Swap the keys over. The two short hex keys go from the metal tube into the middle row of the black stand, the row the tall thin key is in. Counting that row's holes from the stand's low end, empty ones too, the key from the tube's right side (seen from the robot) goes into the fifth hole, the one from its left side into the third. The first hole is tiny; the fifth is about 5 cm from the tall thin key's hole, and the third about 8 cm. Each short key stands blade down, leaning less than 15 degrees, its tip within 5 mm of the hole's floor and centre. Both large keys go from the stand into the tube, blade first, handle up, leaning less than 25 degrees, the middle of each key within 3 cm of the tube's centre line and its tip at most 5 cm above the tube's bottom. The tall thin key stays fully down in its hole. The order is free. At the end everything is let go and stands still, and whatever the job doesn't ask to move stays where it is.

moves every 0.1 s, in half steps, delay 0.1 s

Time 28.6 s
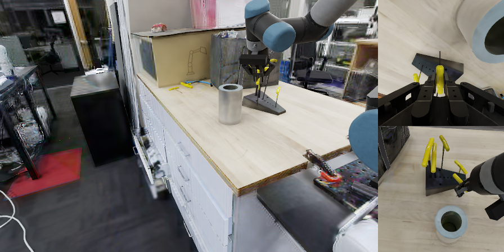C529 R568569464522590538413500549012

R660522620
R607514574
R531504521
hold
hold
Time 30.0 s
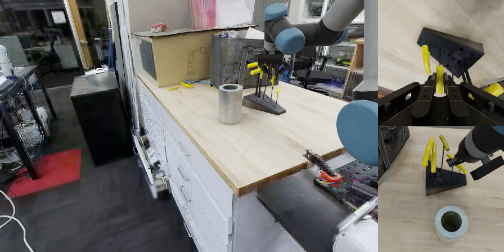C529 R589573480522590538413500549012

R499506498
R499506498
R499504498
R499506498
R499504498
R499506498
R498504497
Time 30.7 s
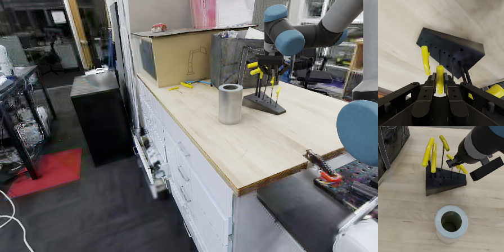C529 R589574480522590538413500549012

R498506497
R500504497
R500506497
R500504497
R499506498
R499506498
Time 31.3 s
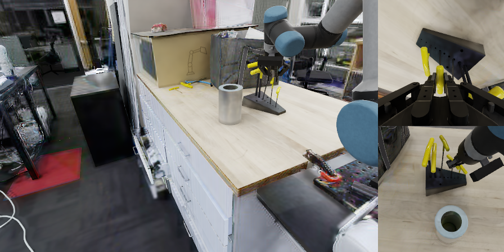C529 R589575480522590538413500549012

R499508498
R500506497
R500506497
R500504497
R499504498
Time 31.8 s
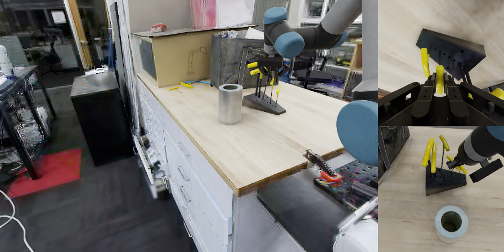C529 R589576480522590538413500549012

hold
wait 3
R500506500
R500512500
R500516500
R500516500
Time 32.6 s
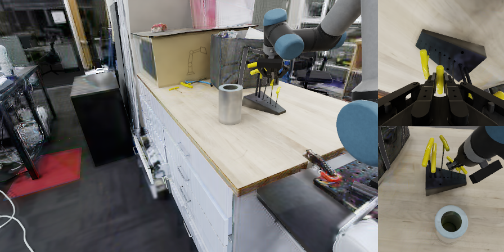C529 R589578480522590538413500549012

R500514500
R500514500
R502510499500500500514
R502508499500500500513
R500504500500500500513
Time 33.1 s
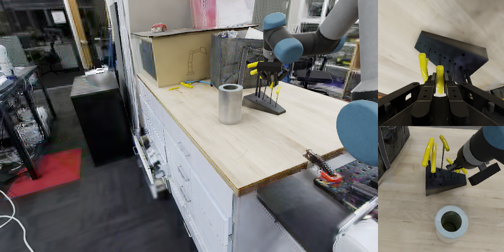C529 R589580480522590538413500549016

R500502500500500500506
R500492500
R499484498
R498468497
R498458497
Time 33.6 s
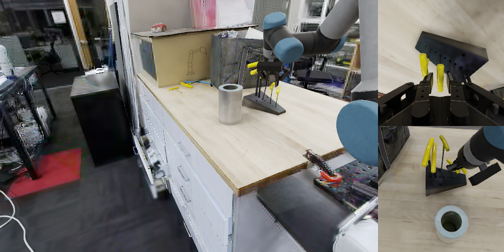C529 R589580479522590538413500549025

R480448500500514503509
R462446504496530505509
R447446510496540508508
R445448514496538508500
R448452525496538508500
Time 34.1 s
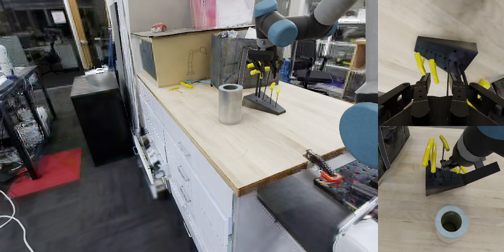C529 R582570479525592531423499564034

R452454532496538508500
R464456545494538509500
R473458551494538509500
R488460557493538508500
R498460557495538506500
